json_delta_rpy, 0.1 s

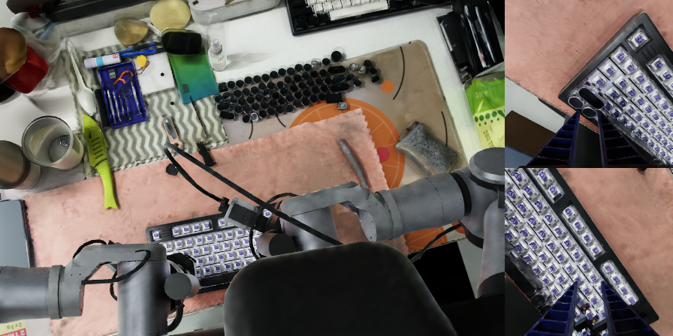R 201 -26 38, 13 21 -97, 83 -55 0, 33. L 132 162 42, 0 0 -100, 72 -70 0, 26. Camera 147 22 1113, 16 -3 -99, -18 -98 0

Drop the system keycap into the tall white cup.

{"left": {"position": {"x": 0.0, "y": 0.3, "z": -1.5}}}
